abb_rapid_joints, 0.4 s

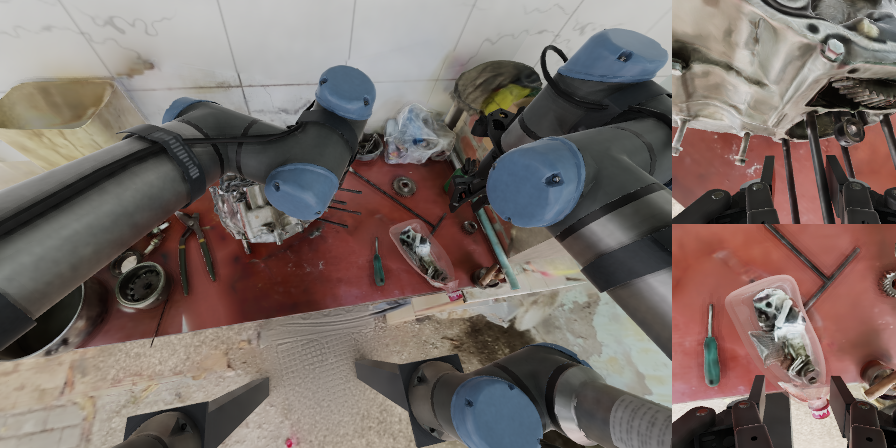R joints -81 -72 -115 -83 90 16, 371 -378 260, -1 0 -100, -13 -99 0, 46. L joints -120 -103 -96 -69 98 -74, 454 -68 196, 10 10 -99, 68 -73 0, 36. Camera 146 -24 697, 44 -14 -89, -15 -99 8
T_ROB_R: MoveAbsJ [-80.7,-71.9,-115.3,-83.0,90.3,16.0], vmax, fine, tool0;
T_ROB_R: g_MoveTo 46.0;
T_ROB_L: MoveAbsJ [-120.0,-103.5,-95.6,-68.7,98.0,-73.5], vmax, fine, tool0;
T_ROB_L: g_MoveTo 36.5;

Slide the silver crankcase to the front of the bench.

T_ROB_R: g_MoveTo 46.2;
T_ROB_L: MoveAbsJ [-120.4,-101.3,-98.3,-67.9,97.8,-70.3], vmax, fine, tool0;
